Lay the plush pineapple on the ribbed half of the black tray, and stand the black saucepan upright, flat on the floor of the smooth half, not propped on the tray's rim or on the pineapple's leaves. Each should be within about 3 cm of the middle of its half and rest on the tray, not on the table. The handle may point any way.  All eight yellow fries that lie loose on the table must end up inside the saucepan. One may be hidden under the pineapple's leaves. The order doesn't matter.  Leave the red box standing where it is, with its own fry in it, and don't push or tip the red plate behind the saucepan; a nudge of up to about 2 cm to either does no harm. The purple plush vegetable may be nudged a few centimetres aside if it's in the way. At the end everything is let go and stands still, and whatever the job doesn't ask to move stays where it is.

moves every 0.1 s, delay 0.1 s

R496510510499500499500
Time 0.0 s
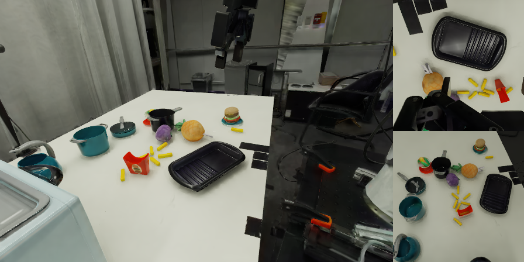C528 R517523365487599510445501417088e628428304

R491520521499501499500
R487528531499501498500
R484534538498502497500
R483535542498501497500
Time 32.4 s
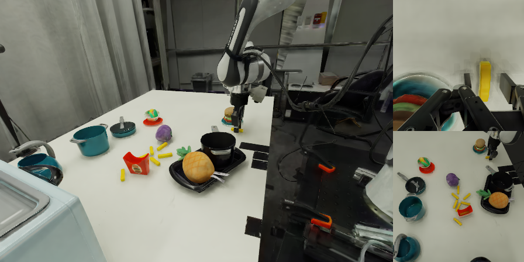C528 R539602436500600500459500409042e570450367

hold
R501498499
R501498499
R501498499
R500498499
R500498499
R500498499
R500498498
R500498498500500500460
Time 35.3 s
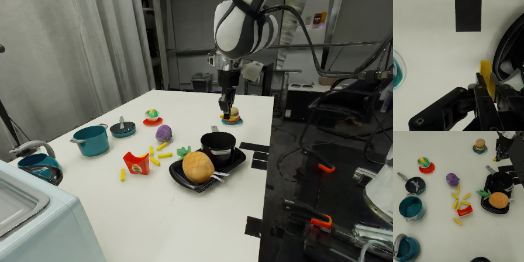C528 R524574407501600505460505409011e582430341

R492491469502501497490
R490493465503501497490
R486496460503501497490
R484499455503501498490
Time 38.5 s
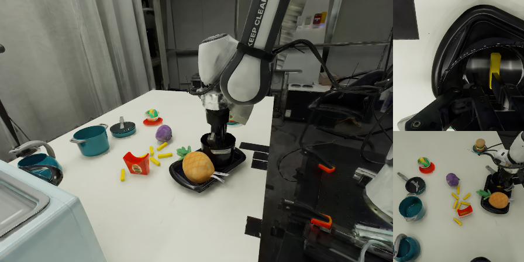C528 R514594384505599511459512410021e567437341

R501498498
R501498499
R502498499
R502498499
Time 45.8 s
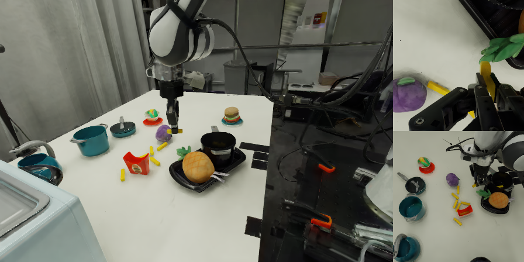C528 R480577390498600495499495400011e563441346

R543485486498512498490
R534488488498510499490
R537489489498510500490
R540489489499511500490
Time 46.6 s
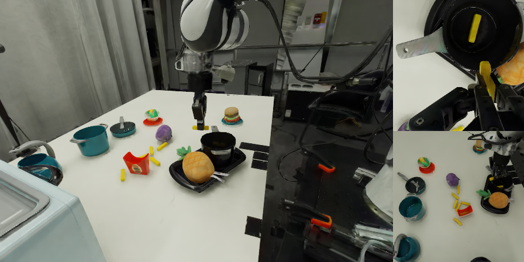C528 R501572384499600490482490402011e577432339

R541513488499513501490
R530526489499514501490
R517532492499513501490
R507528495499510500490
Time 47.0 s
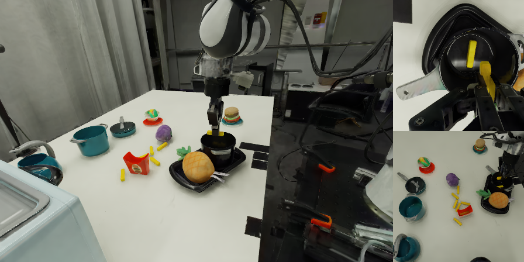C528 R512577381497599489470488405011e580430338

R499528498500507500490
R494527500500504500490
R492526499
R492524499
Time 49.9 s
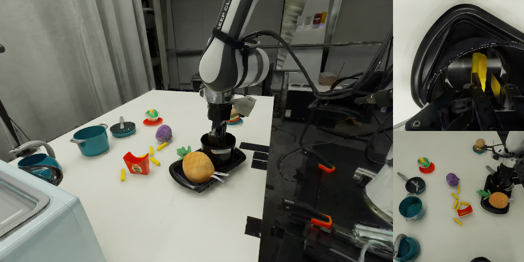C528 R512594380495599489463488408021e570437345

R501497499
R501497499
R501498500
hold
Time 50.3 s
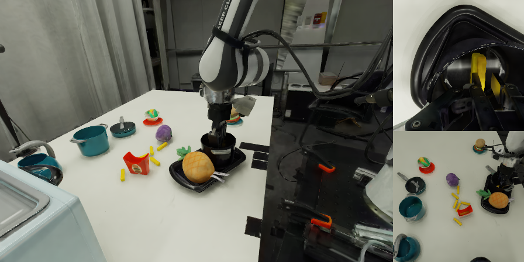C528 R512593379496599488463487408021e570437345

hold
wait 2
R502477500501498500500
R503455502501495499500
R503440504502487499500
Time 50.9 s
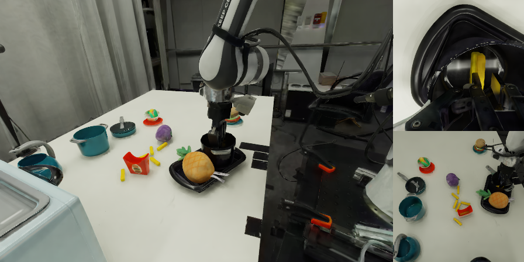C528 R512592379496599488464487408021e572436344

R503434506503480499500
R493443510504475500521
R483456515504472499521
R470476521504472499518
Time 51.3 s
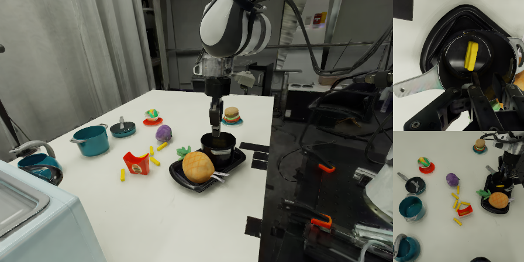C528 R511574381497599488481488402028e581430338

R460492526504472498509
R454505529504473498500
R450515529504473498500
R448522530503473498500
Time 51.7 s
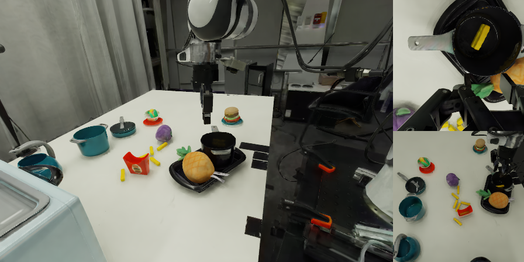C528 R503566386499600491508491401042e581430338

R447525530503472498500
R447527530503472498500
R446528530504472498500
R447529530504473499500
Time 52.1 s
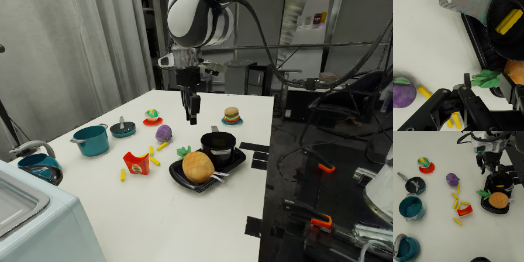C528 R491570392500600494535494406042e571436344

R447530530503473499500
R448532530503473499500
R448533530503473500500
R460528524502481500500
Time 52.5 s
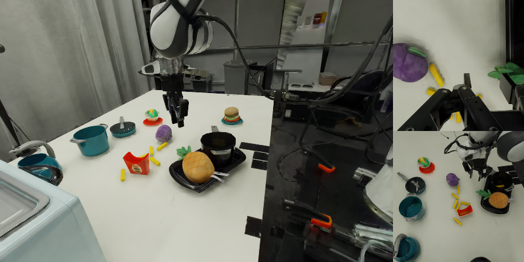C528 R478575399501600496558496419042e562444350

R464529522502482500500
R467528520502483500500
R468526519502483500500
R474523515502488500500
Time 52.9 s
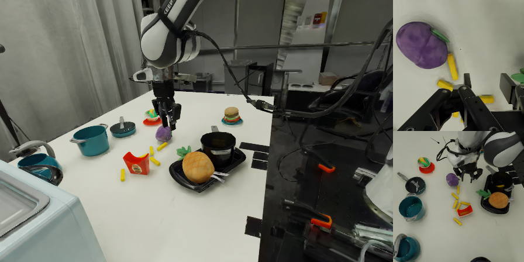C528 R470580403500600498572498431042e557451355

R478524512502490500500
R481524510502491499500
R483524509502491499500
R484523508502492500500
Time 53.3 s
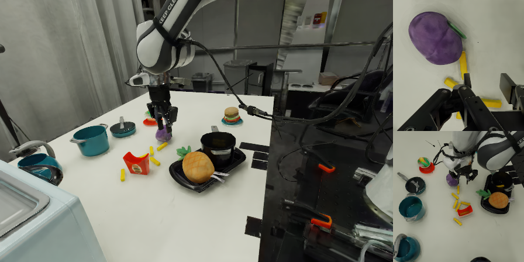C528 R466584406500600498579499438042e554456357

R486522508502493500500
R486521507502494500500
R486521507502494500500
R485521507502494501500
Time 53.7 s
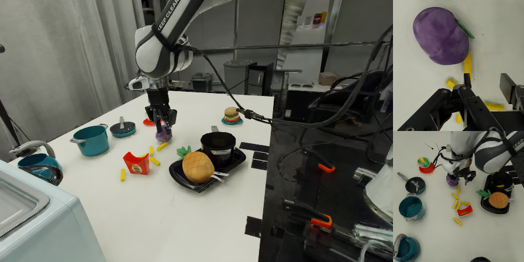C528 R464587406501600499582499443042e552459358

R487519506501496501500
R488517506501497501500
R489514506
R489513505
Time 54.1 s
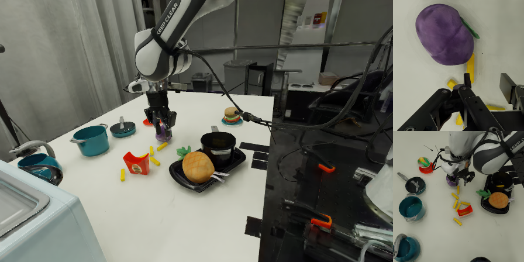C528 R464589407501600498584498446042e551461359

R490512504
R490512504
R491512503
R493509503
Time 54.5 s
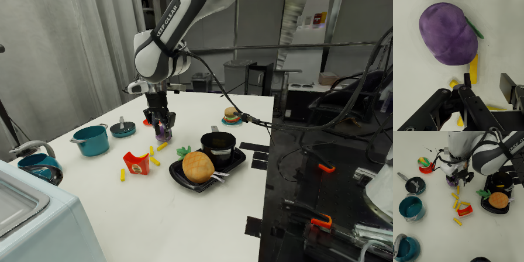C528 R462590407501600499585499447042e551462360

R495506503
R497501502
R498499501
R500497500
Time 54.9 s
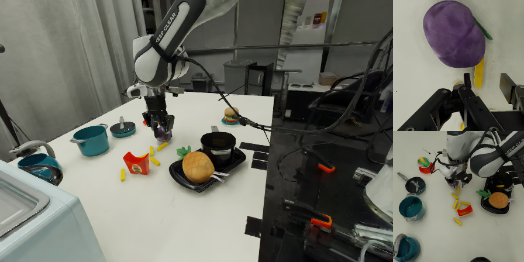C528 R461592408500600499585499447042e549465361

R501498499
R502498499
R502498499
R502498498
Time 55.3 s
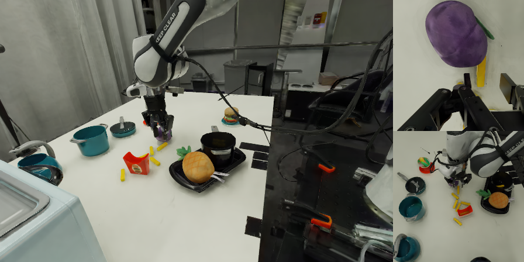C528 R460592408500600499585500447042e549465361

R502498498
R502498499
R503499499
R503507499
R503514499
R502519499
R502522499
R501522500
R500518501
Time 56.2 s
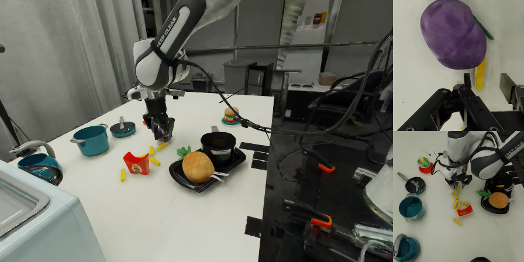C528 R461595408500600499585500447042e549466361

R500516502
R499514502
R499515503
R499515503
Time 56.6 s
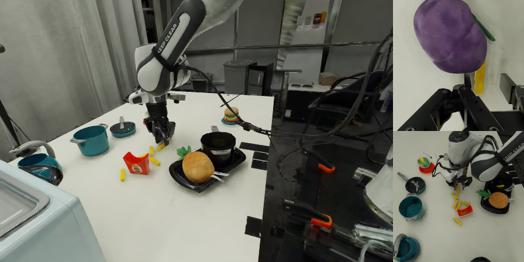C528 R461599407500600499585500447042e548467362

R498513503
R498511504
R498508504
R498507504
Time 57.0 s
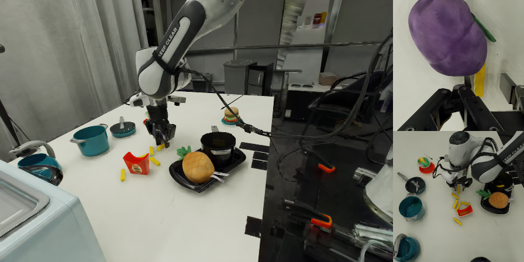C528 R462601407500600499585499447042e548468362

R497506505
R498506505
R498506505
R498505504
R498503503
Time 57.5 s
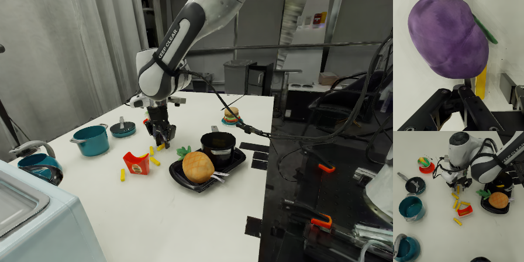C528 R462602407500600499585500447042e547469363

R498501501
hold
hold
hold
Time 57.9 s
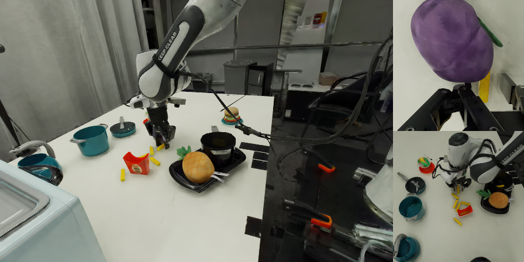C528 R461603408500600499585500447042e547470363

hold
hold
hold
hold
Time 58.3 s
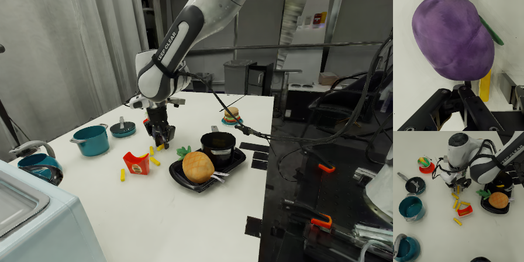C528 R461603408500600500585500447042e547470363

hold
R501499500500500499460
R501498500500500499460
R501498499500500499461
R501498499500500500471
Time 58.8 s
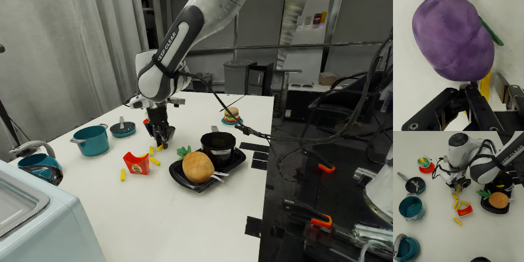C528 R461603408500600500585500447024e547470363

R501498499500500500481
R501497500500500500489
R504479499500500500489
R506460497500500500489
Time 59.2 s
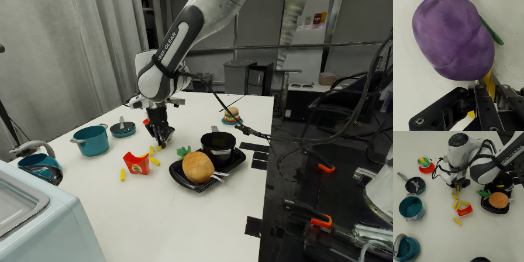C528 R461602408500600500585500447011e547469362

R519446490501500501490
R534440481
R549446473500500501490
R558455468
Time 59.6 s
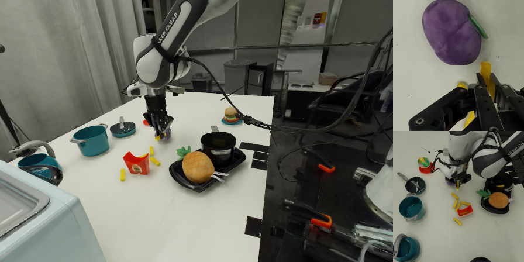C528 R462590408498600502585503447011e551461359

R560464466500500502490
R557471466500500504490
R545479470500500504490
R543481471499500504490
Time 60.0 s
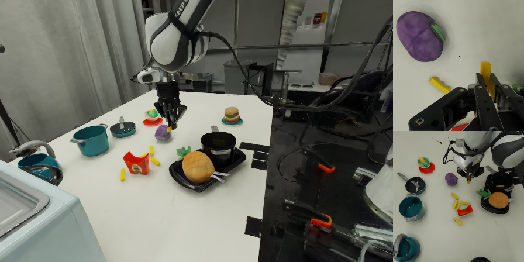C528 R475579402499600503585503447011e561447354

R543481471500500504490
R534485475499500504490
R538485474499500504490
R540485473499500505490
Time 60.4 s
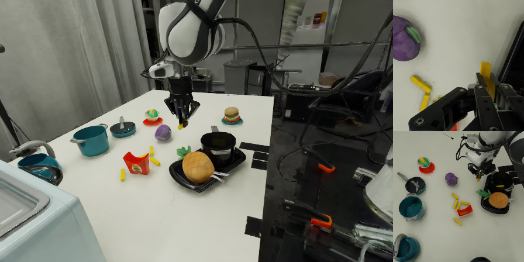C528 R486575397498600504585504447011e569439349

R533489477500500505490
R537491476500499505490
R541492474500499505490
R546495471500498505490
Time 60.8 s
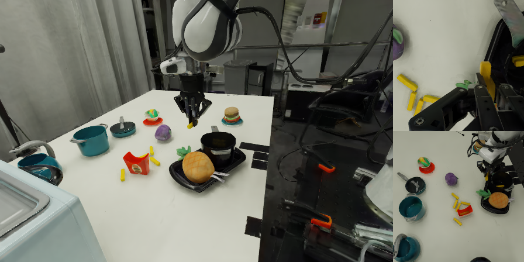C528 R494572392496600505584506446011e575434344

R550497471501498505490
R547507473501498505490
R543516475501499504490
R530528482501499504490
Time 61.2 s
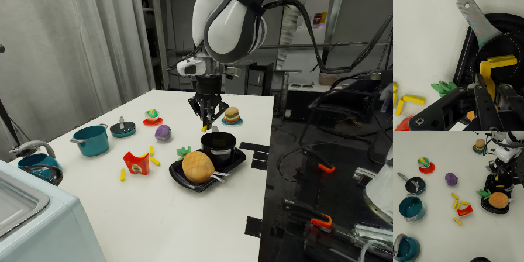C528 R506573386494600505584508446011e581430339

R518533489501499504490
R509531495501499504490
R504530500501499503490
R501528502
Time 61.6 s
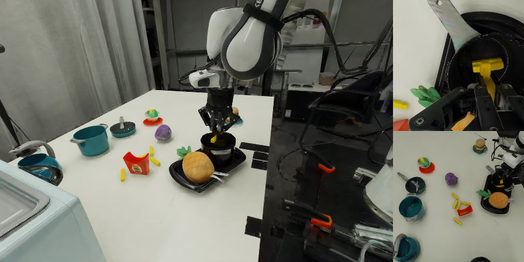C528 R512581382492600505584510447011e580431340

R500525502
R498522502
R497518501
R495515502
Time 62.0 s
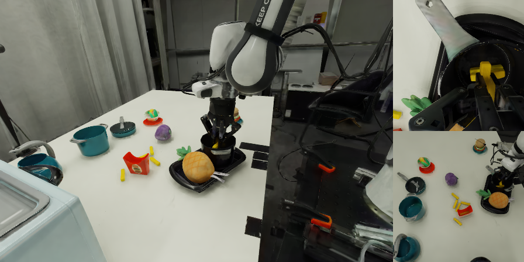C528 R513588382491599506584510447011e577433344

R495512502
R495511502
R495512502
R495511502
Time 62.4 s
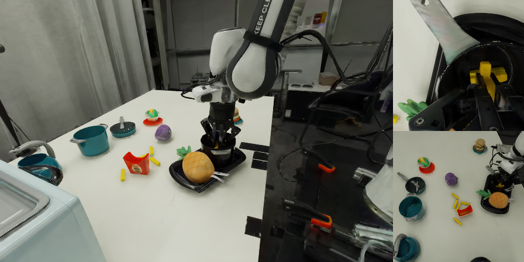C528 R513591382491599506584510447011e574435346

R495509502
R495507502
R496505502
R496503501
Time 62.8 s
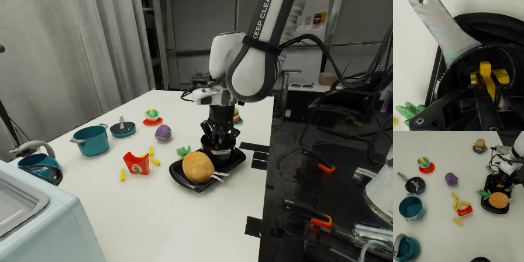C528 R513592382491599505584510447011e573436347

R496502501501499502514
R496502501501499502510
R498502501501500501510
R499502500
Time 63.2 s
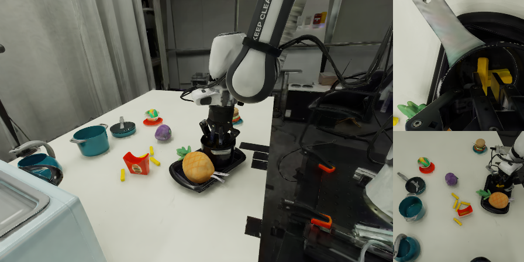C528 R512593383490599506584511447020e572436347

hold
hold
hold
hold
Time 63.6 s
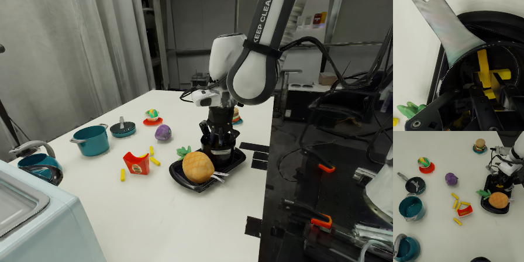C528 R512593383490599506584512447021e572437347

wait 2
R502479499500502500500
R503458498500504500500
R505448497499513499500
R509443494498520498500
